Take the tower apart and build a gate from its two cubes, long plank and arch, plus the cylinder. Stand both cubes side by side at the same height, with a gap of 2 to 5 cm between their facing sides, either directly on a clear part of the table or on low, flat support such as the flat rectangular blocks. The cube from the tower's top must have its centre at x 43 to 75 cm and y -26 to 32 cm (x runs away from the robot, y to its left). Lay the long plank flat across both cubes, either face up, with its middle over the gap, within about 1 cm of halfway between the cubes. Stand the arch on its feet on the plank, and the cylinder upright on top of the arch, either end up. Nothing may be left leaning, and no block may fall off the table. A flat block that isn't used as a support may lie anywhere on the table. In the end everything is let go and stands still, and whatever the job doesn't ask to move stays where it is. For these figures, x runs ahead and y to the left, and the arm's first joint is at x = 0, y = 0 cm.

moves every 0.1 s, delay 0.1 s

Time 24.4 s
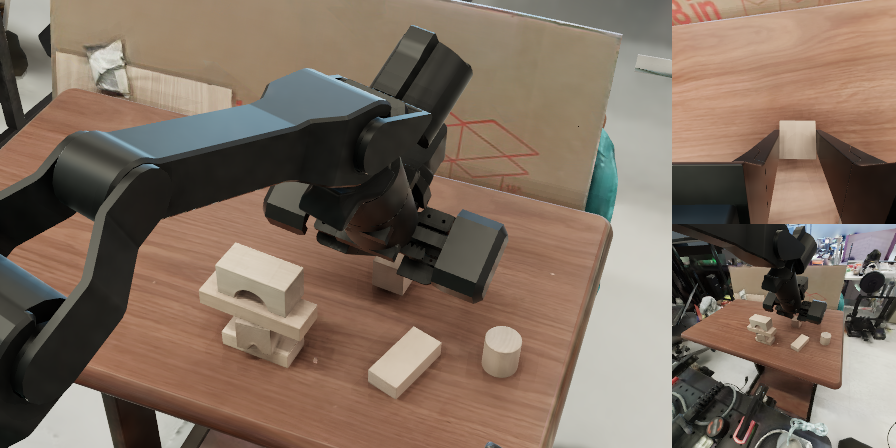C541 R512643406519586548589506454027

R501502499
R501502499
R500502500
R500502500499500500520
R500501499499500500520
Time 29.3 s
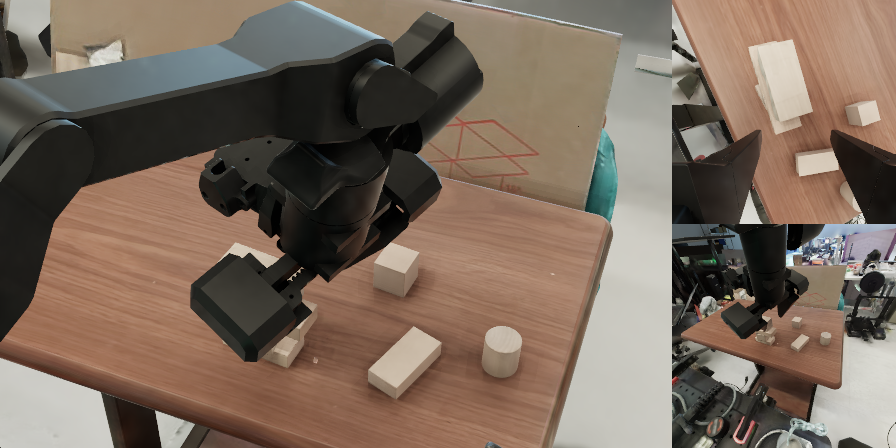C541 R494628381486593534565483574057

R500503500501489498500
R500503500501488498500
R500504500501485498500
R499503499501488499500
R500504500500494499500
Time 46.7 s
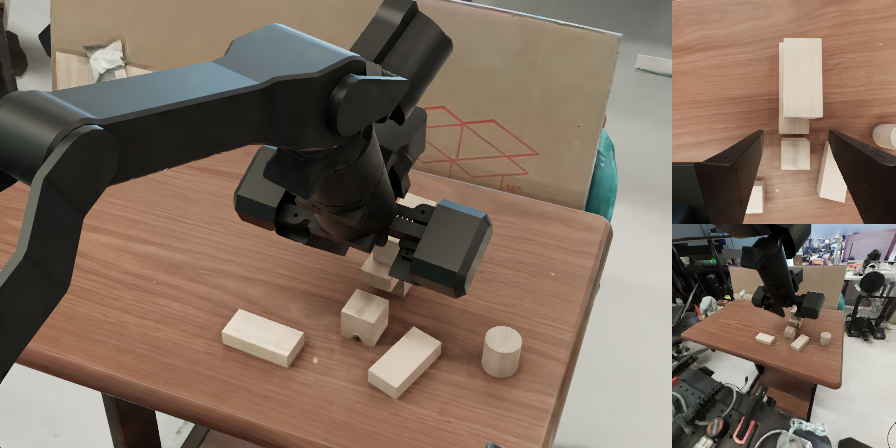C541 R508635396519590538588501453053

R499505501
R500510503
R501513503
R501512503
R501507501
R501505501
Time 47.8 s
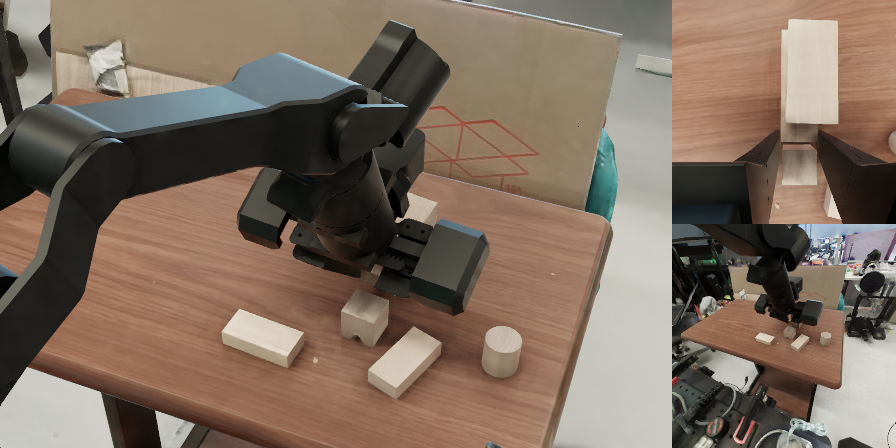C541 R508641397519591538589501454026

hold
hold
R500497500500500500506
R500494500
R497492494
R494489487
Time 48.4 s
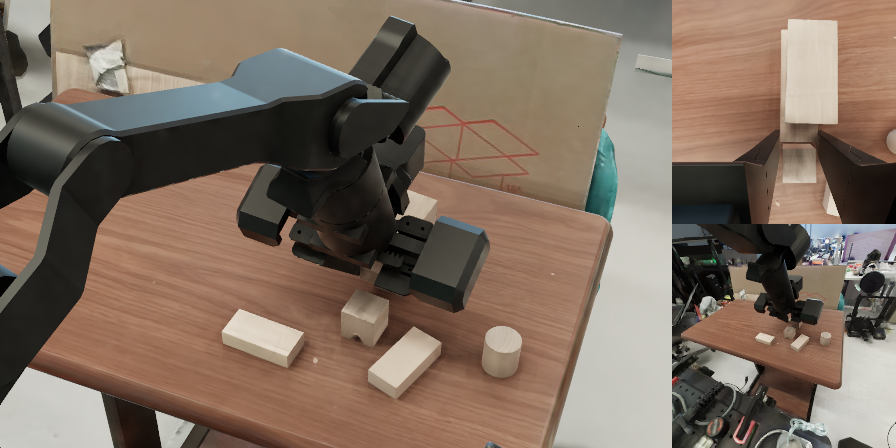C541 R507639397519591538589501454026

R493489485
R494490486
R496495492
R498498497
hold
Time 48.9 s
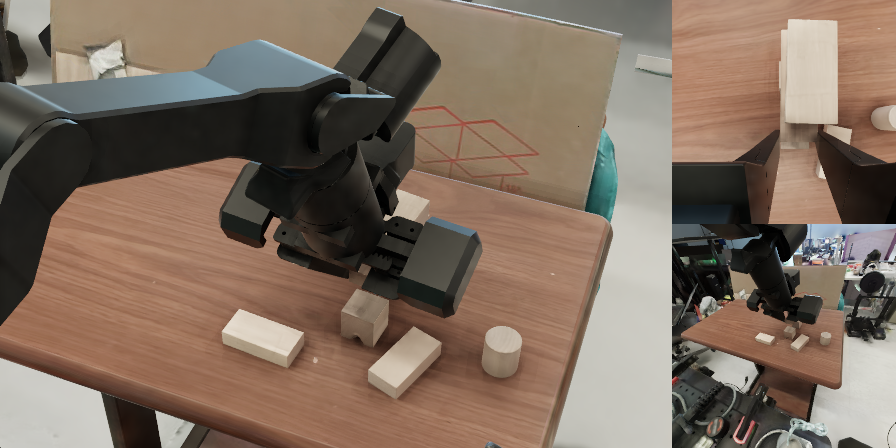C541 R505635391520591537588500453026

hold
R500501499500499500500
R500503497
R499504497499498500500
R499504497
R498503498500498500500
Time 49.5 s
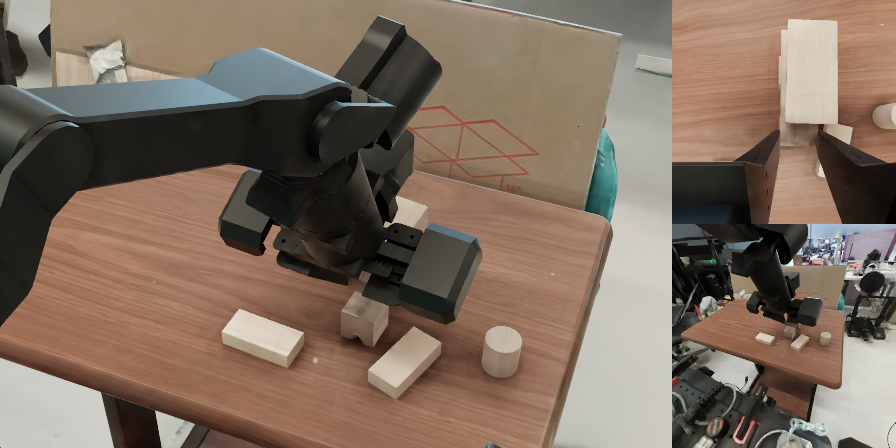C541 R505636390519591537589500455026

R498505497500498500500
R499505497499498500500
R499504498
R499503499500499501500
R499504499
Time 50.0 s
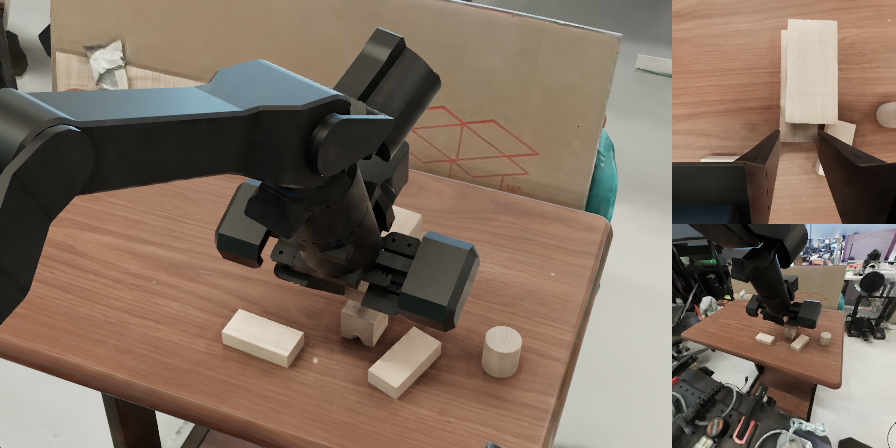C541 R504638389518591537590500457026

R499505499
R500505499
R500504500
hold
R499502500
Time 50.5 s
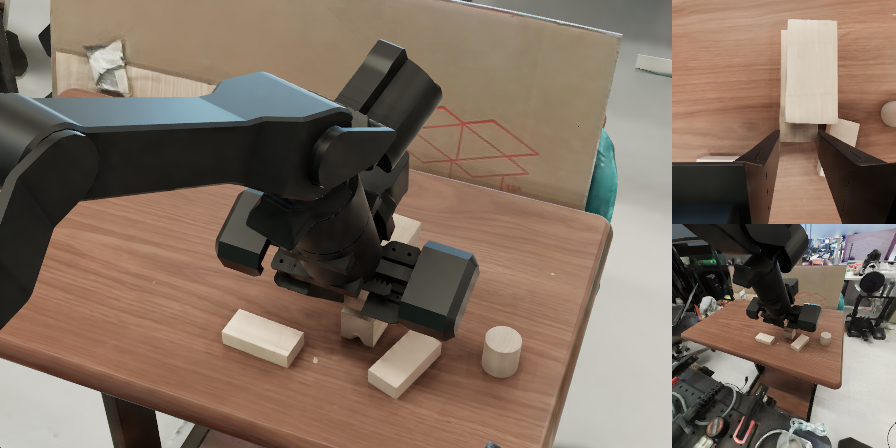C541 R505640389517591538591500458026

hold
hold
R500502499
R499503499500500501500
R499504499499500502519
R500500500500500501519
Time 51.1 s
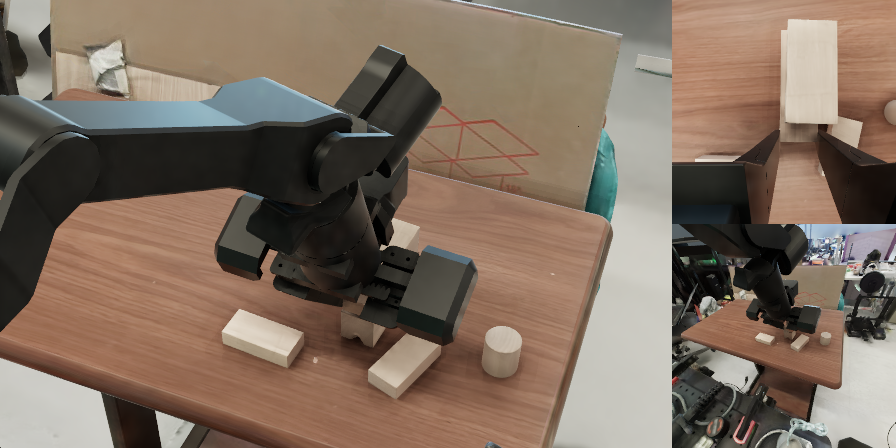C541 R504640389516591537591501458033

R500500500500500500512
hold
hold
hold
hold
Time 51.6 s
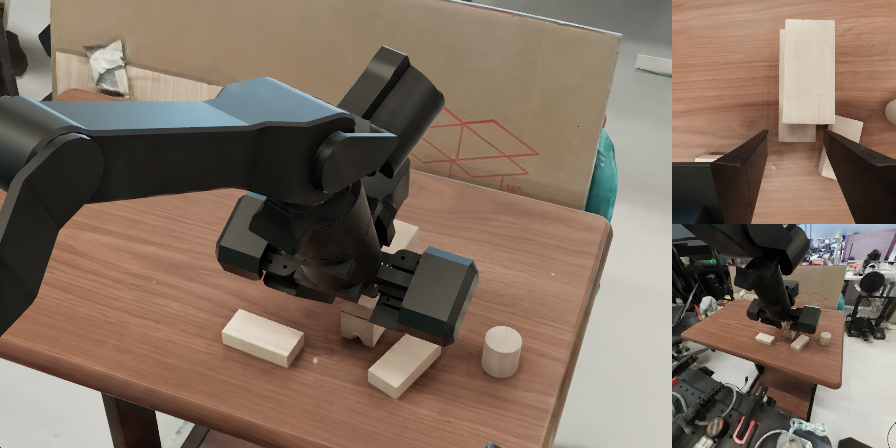C541 R504640389516591537591501458044

hold
R499490495500500500508
R498481489500500500508
R499477483500500500505
R500479477
R500487484
R500495493
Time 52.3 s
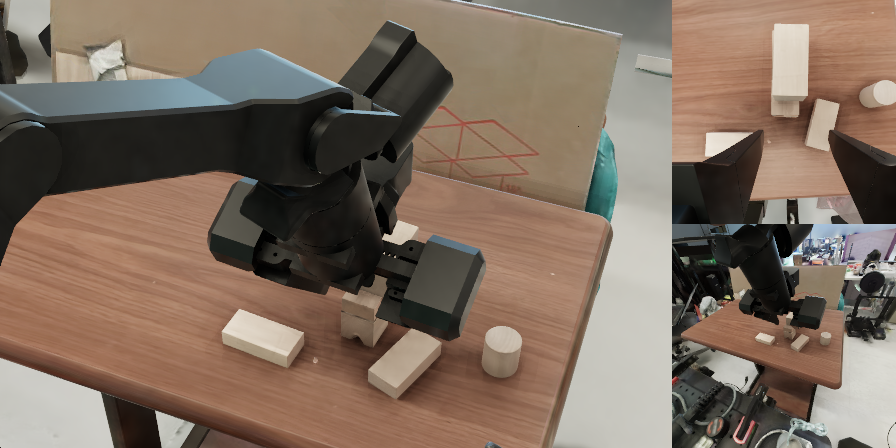C541 R505631381516591537590501457053

hold
hold
hold
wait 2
R508501501
R528502502503500498500
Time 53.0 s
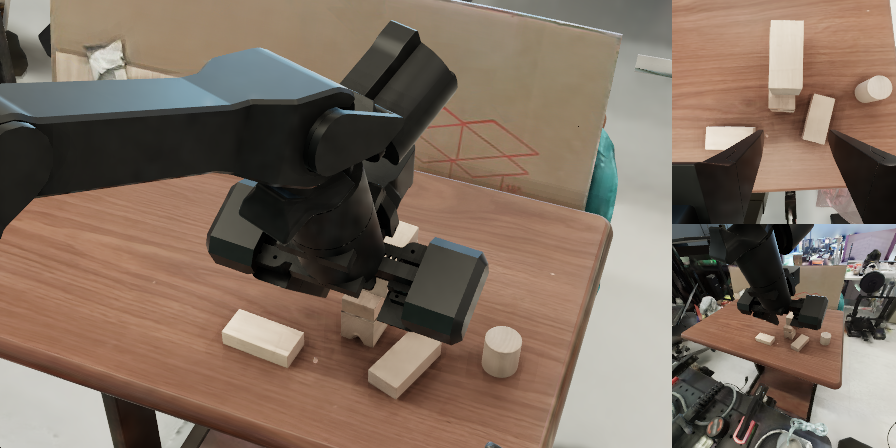C541 R507631381516591538591501458053

R551506500505501496500
R563510496506502495500
R560510493505501495500
R541508494503501497500
R517504497
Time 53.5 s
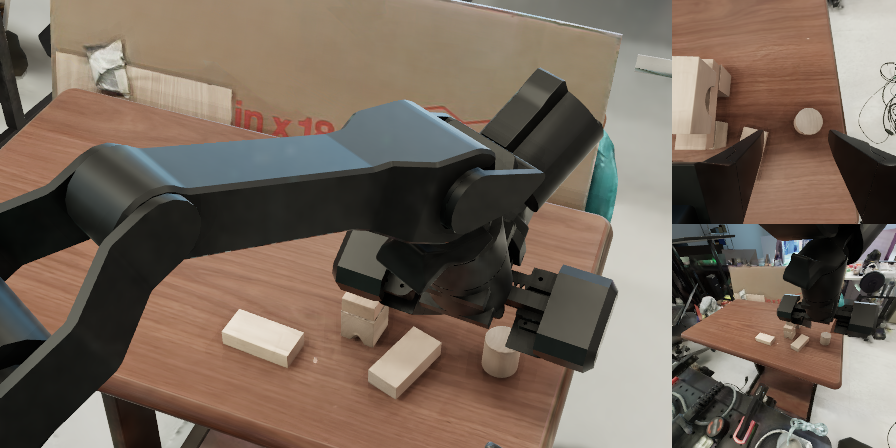C541 R531636379523587544590499456053

R502501500
hold
hold
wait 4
R501505502501499500500
R503509502
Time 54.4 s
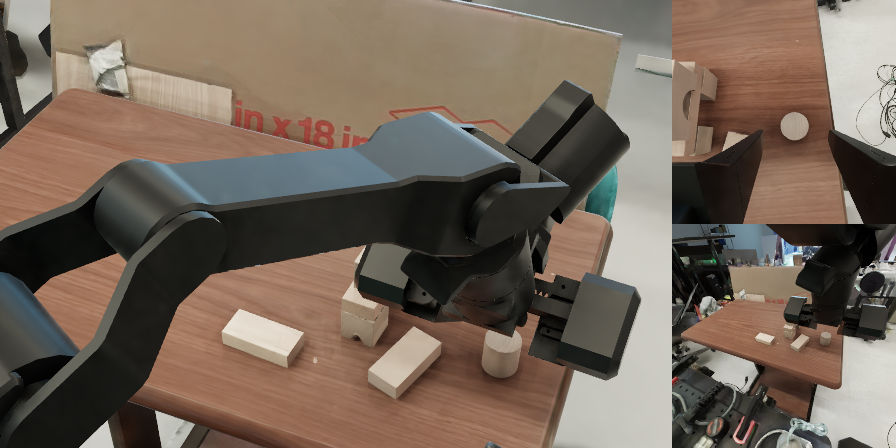C541 R531636380523586545590499456053

R503512503
R502512502
R502511503500499499500
R502511503
R502512503
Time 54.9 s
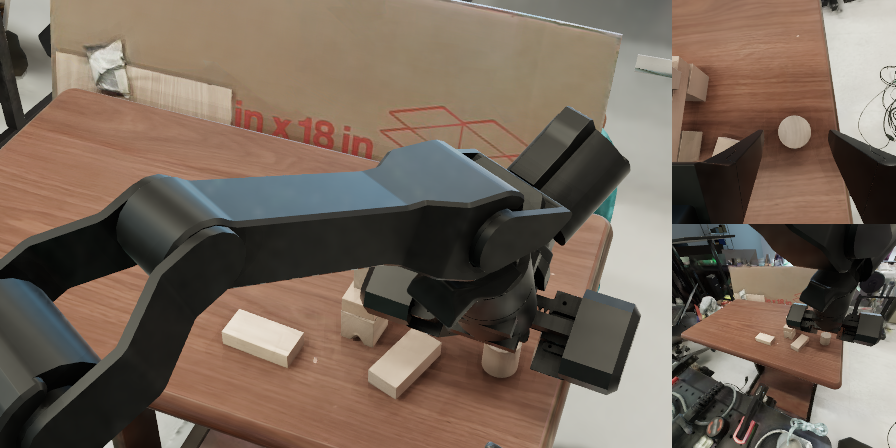C541 R532642381522586546590499457053

R501511503
R501507503
R501506501
R501503500500500500468
R501501500500500500468
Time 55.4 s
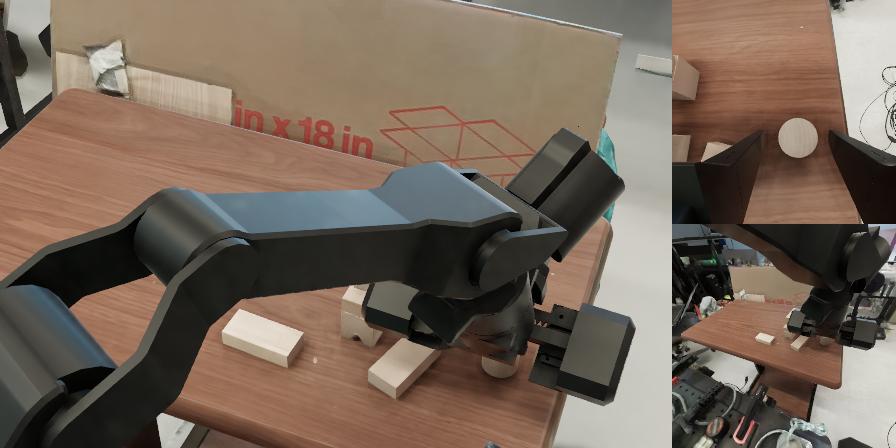C541 R532645382522586546590499457039

R500500501500500500482
hold
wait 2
R500497499500500500506
R500495499
R492483506
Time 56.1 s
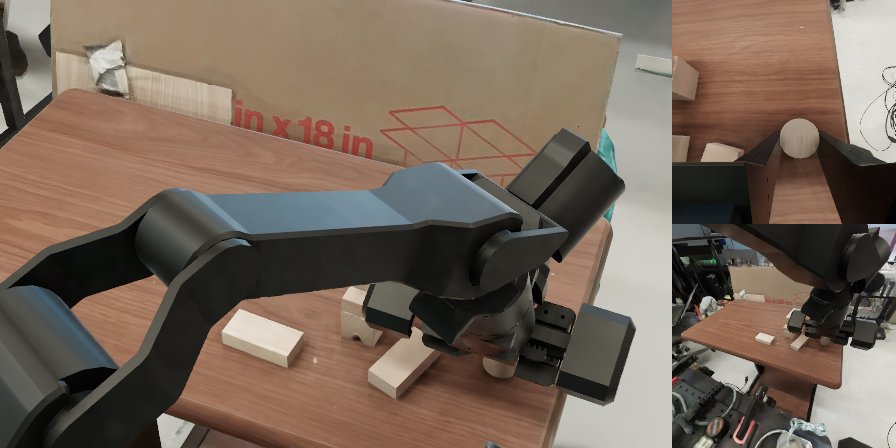C541 R532644382522586546590500457026

R485472511
R476460517
R471453519
R474458517
R478464515
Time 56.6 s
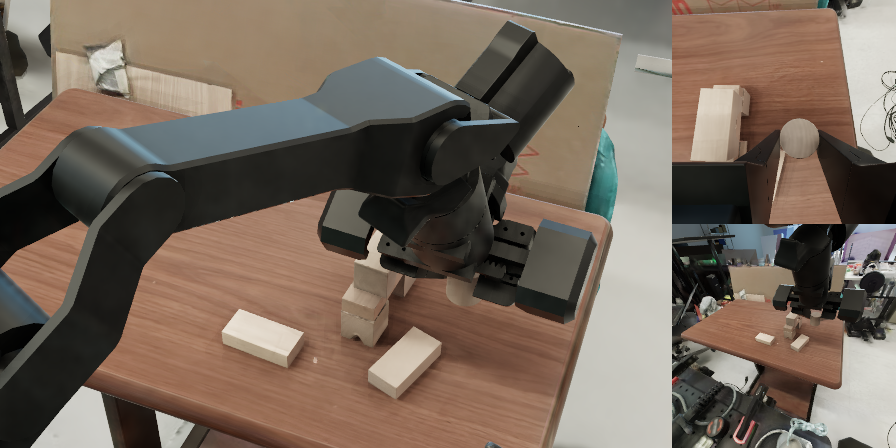C541 R521625391522586546591499458026

R489481507
R496494502
hold
hold
hold
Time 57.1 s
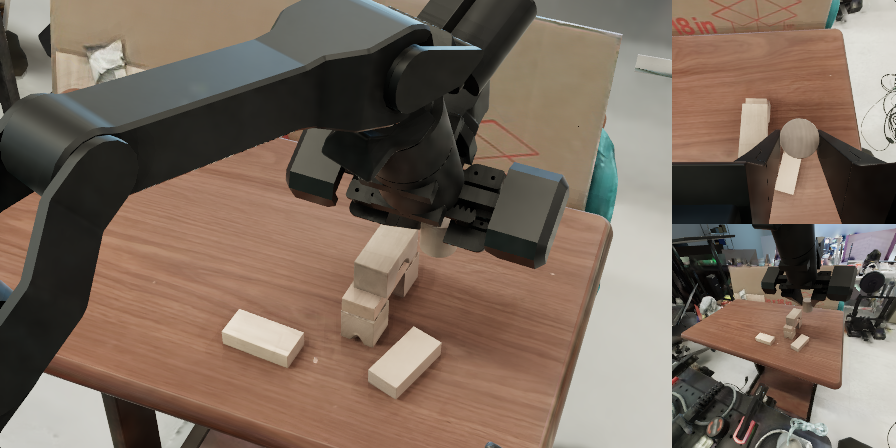C541 R519622392523586546590499457026

hold
R491504507500503501500
R474511520500507502500
R467513524500508502500
R480507514500505501500
R496500503
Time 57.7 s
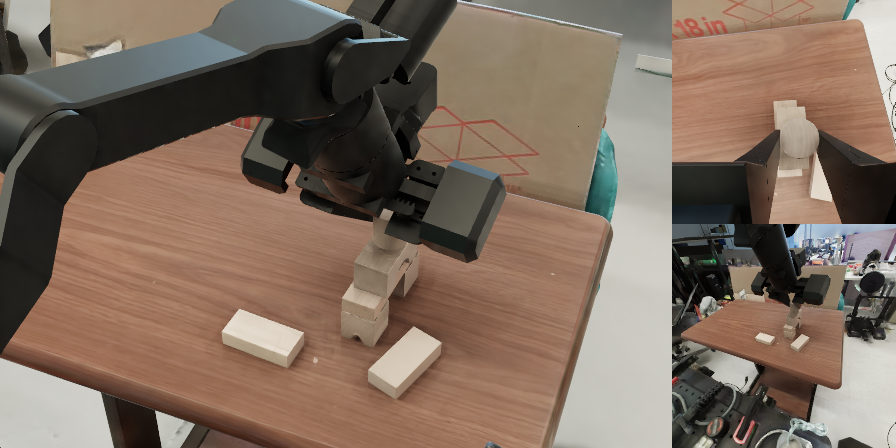C541 R509626399525587543587500450026

R503497498
hold
hold
hold
R499501501
R499505501501499500500
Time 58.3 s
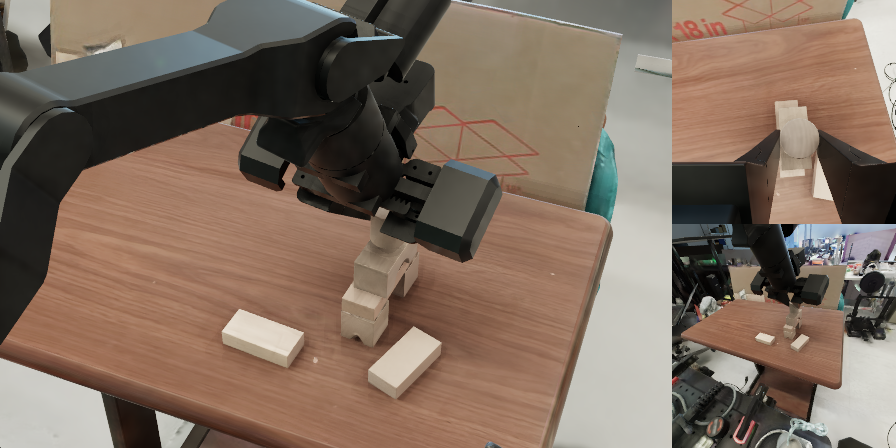C541 R510625398525587543586500449026

R499505501
R500504500
R500502500
R500502500
R500501500500500500519
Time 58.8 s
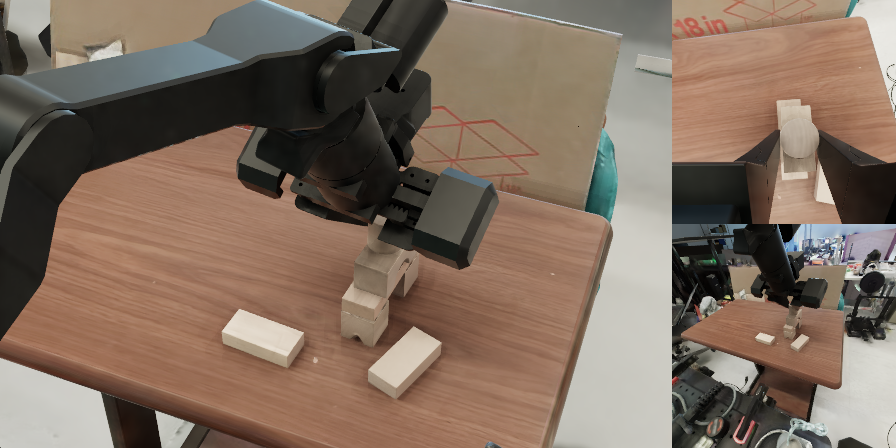C541 R510627398525586544587501450029

R500502500500500500519
R500500500500500500512
hold
hold
hold
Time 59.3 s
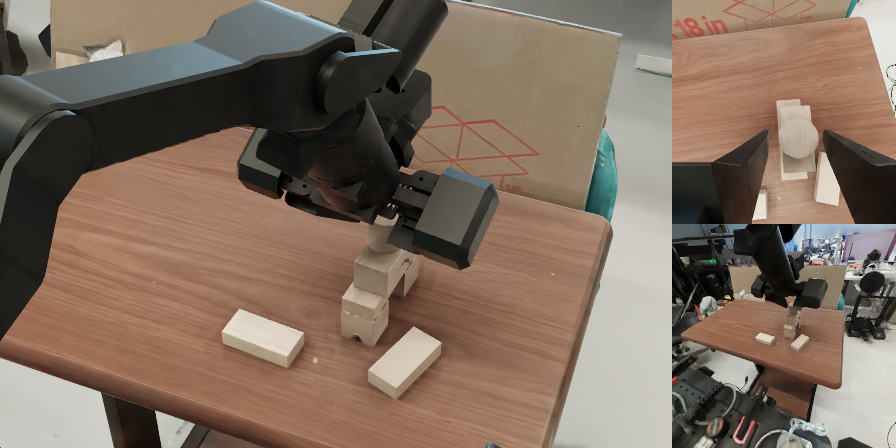C541 R510627398525586544587501450044

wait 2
R499496499
R498491497
R497483495
R496477493
R490471485
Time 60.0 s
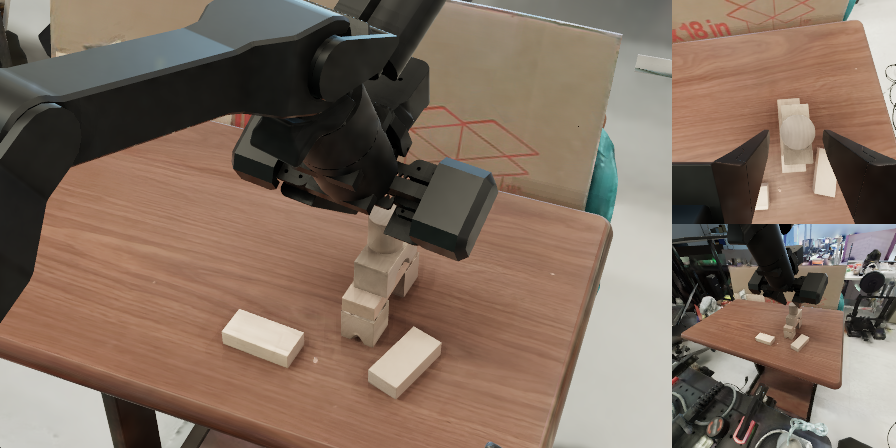C541 R508622397525586544587501450044

R484467478
R484471478
R486476481
R492487489
R497496497
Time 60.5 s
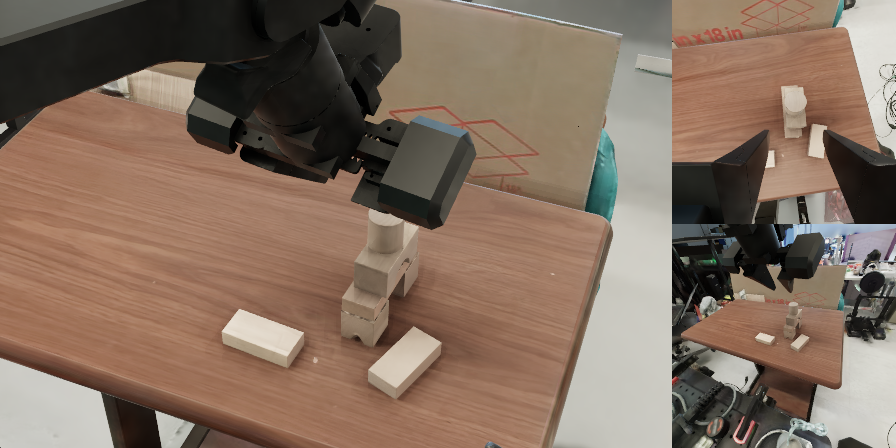C541 R502608388525586544587500450044

hold
hold
hold
hold
hold
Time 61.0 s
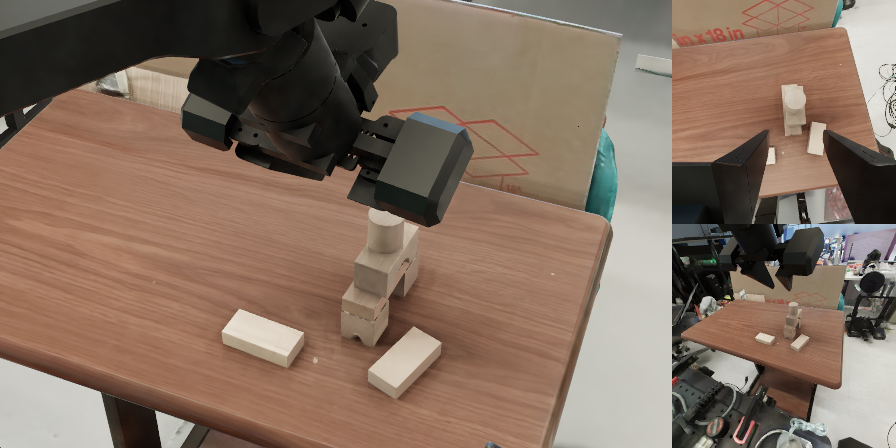C541 R502608388525586544587500450044

hold
hold
hold
hold
hold
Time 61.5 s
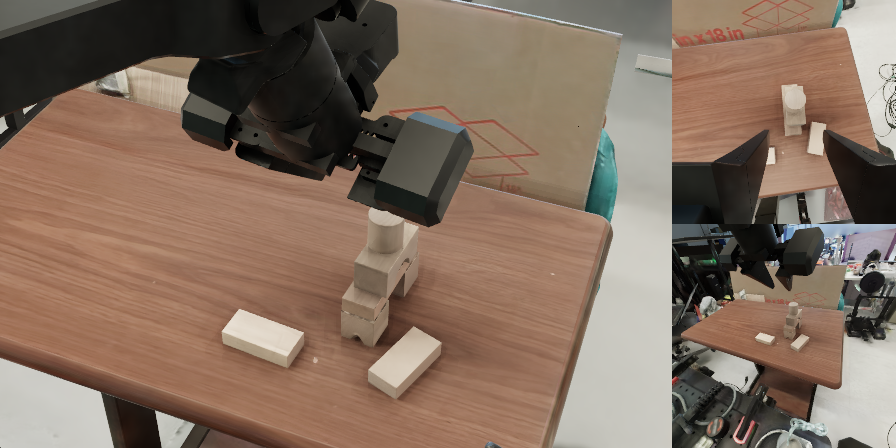C541 R502608388525586544587500450044

hold
hold
hold
hold
hold
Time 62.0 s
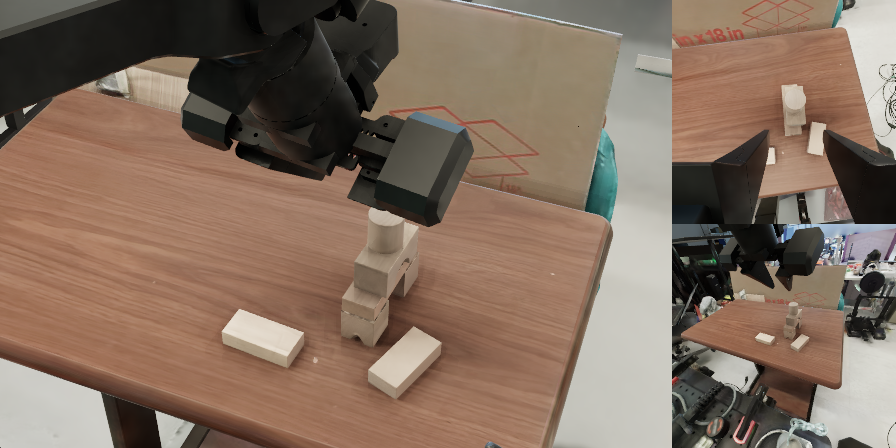C541 R502608388525586544587500450044

done
